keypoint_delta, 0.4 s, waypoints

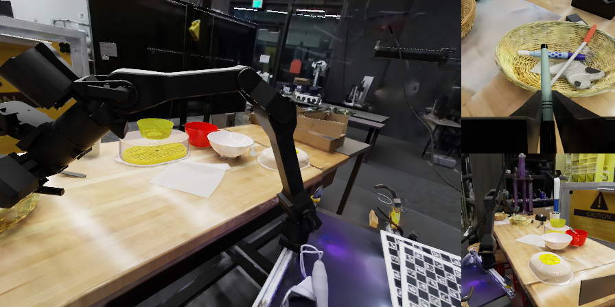R -319 223 315, -73 68 -5, -7 1 100, 8. Camera 337, 5 37 93, 99 -13 0

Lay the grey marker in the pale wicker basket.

R406530540487478484482477467
